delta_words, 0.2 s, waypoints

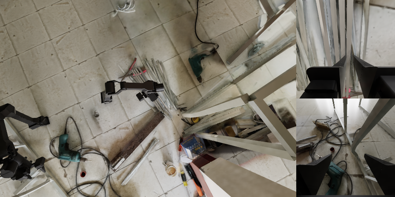R -674 1070 -302, 32 67 -67, -90 1 -43, 86. L -5 1310 240, -4 100 0, -83 -3 -56, 17. Camera 1347, 0 99 15, 100 0 0

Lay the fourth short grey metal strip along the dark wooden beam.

R open 1 L right 1 down 9 away 1 tipaway 0 open 1
